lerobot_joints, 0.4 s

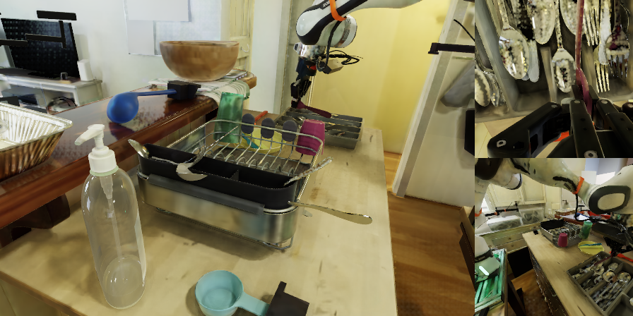R joints -29 42 -8 -78 14 128 -33, 639 -429 107, 16 0 -99, 17 99 2, 7. Camera 408 601 389, 36 -82 -44, -91 -42 3
{"j1.pos": -29.3, "j2.pos": 41.8, "j3.pos": -8.2, "j4.pos": -78.2, "j5.pos": 13.6, "j6.pos": 127.9, "j7.pos": -33.1, "grip.pos": 8}

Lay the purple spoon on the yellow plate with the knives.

{"j1.pos": -22.1, "j2.pos": 41.4, "j3.pos": -10.7, "j4.pos": -78.7, "j5.pos": 11.8, "j6.pos": 127.6, "j7.pos": -16.4, "grip.pos": 0}
